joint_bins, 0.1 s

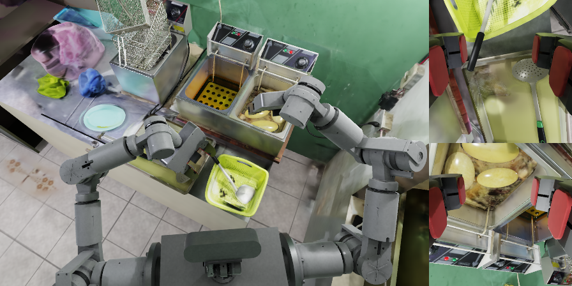R joints 31 82 22 -64 -98 -110 53, 586 -238 382, 48 2 -87, -3 100 0, 106. L joints -27 91 -6 -71 -111 88 59, 427 51 221, 12 -25 -96, -66 71 -26, 106. Camera -14 12 1239, 47 -2 -88, -7 -100 -2

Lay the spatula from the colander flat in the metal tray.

128 126 125 129 126 128 128 255 133 138 132 136 130 123 131 255
